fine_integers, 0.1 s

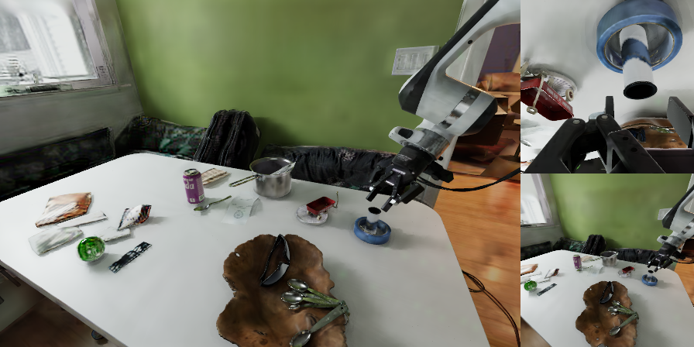R 492 -2 101, 22 58 -79, -92 39 2, 54. Camera 292 581 459, 70 -57 -43, -65 -76 -4
49156,-188,10138,-14073,21321,5136,5365

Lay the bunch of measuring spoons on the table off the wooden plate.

48662,6076,12927,-13669,23903,4683,5357
